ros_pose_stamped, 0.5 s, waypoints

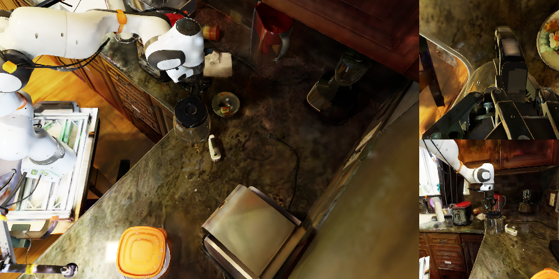R 593 183 540, 1 8 -100, 98 -19 0, 31. Camera 635 -477 1446, 1 45 -90, 100 -2 0
pose: {position: {x: 0.5928, y: 0.1828, z: 0.5397}, orientation: {x: -0.771, y: -0.636, z: -0.030, w: 0.028}}
gripper: {position: 0.0309}

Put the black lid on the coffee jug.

pose: {position: {x: 0.5921, y: 0.1829, z: 0.5350}, orientation: {x: -0.773, y: -0.634, z: -0.031, w: 0.024}}
gripper: {position: 0.0003}
